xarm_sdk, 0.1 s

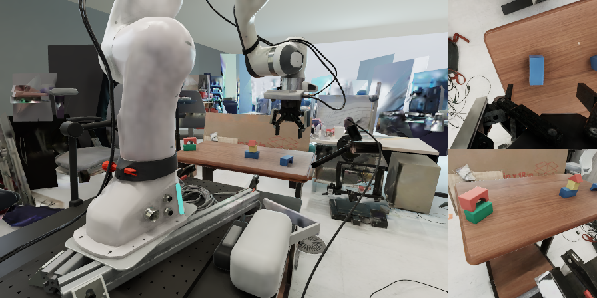R 524 -183 109, 0 0 -100, 23 97 0, 88. Camera -331 -350 280, 86 45 -25, 46 -89 0
arm.set_servo_cartesian([524.0, -182.8, 109.3, 179.7, 0.0, 166.7])
arm.set_gripper_position(850)

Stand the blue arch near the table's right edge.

arm.set_servo_cartesian([523.1, -183.9, 113.6, 179.9, 0.2, 166.8])
arm.set_gripper_position(844)
